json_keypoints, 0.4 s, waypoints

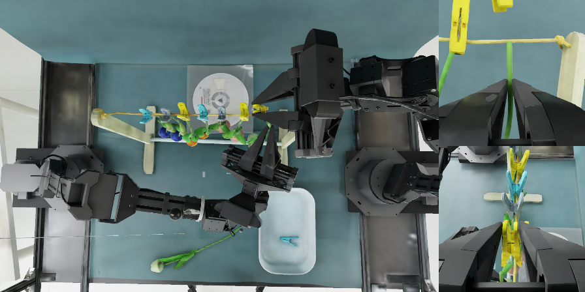R 112 -67 517, -1 80 -59, 100 2 2, 13. L 91 -92 396, 81 -18 56, -35 -91 21, 3. Camera 7 -20 975, 10 4 -99, 1 -100 -3
{"right": {"points": [112.2, -163.4, 588.2, 95.0, -67.2, 516.6, 128.1, -66.6, 517.2]}, "left": {"points": [-6.5, -70.8, 328.6, 87.0, -102.3, 397.9, 94.8, -81.7, 393.1]}}

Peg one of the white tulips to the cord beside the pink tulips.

{"right": {"points": [111.2, -160.8, 584.5, 95.8, -64.5, 513.1, 125.7, -63.9, 513.7]}, "left": {"points": [6.4, -63.4, 333.8, 99.4, -93.5, 404.2, 106.5, -75.3, 399.8]}}
